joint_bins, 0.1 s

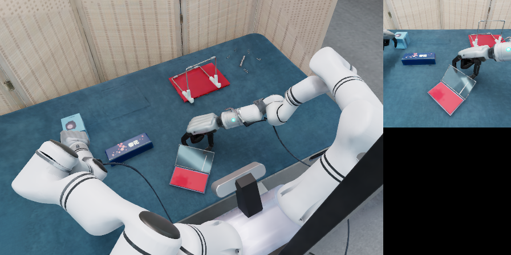R joints 53 -88 10 -70 -109 30 28, 369 -55 49, -52 47 -71, 67 74 0, 47, tips -18 91 120, -35 133 137, -34 87 88, -48 86 75, -63 84 62. L joints -67 -85 10 -68 9 45 28, 522 312 50, -9 1 -100, 98 -17 -9, 99, tips 13 75 133, 27 164 136, 35 91 91, 42 91 65, 60 93 55. Camera -133 231 940, 53 -28 -80, -46 -89 1

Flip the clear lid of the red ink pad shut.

127 129 131 123 131 125 123 114 128 128 128 128 128 128 128 128 128 128 128 128 128 128 128 127 131 128 116 127 137 130 252 128 128 128 128 128 128 128 128 128 128 128 128 128 128 128
